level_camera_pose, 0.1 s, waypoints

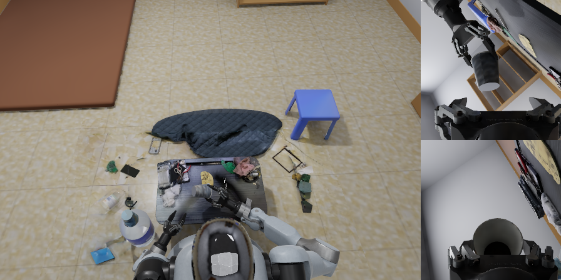R -34 1269 516, -88 -17 45, -36 85 -38, 76. L -157 1264 403, 48 -7 88, -58 72 37, 101. Camera 1667, -1 84 55, 100 1 0
R491817379412483545464585462076 L461816351548493588442572537101

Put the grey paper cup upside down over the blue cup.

R492817379412484545464585462053 L470814359552491585452579538101
